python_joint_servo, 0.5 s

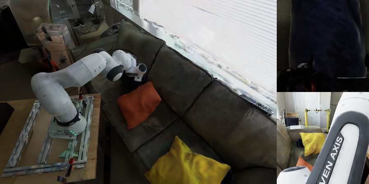R joints 37 81 20 -67 41 160 56, 445 613 326, -12 57 -82, 84 49 21, 88. Camera 363 -429 1353, 6 62 -78, 99 -10 0
arm.servo_j([0.643, 1.422, 0.341, -1.168, 0.714, 2.798, 0.983])
arm.gripper.move(0.088)

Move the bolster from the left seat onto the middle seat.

arm.servo_j([0.658, 1.424, 0.325, -1.152, 0.706, 2.770, 1.026])
arm.gripper.move(0.087)
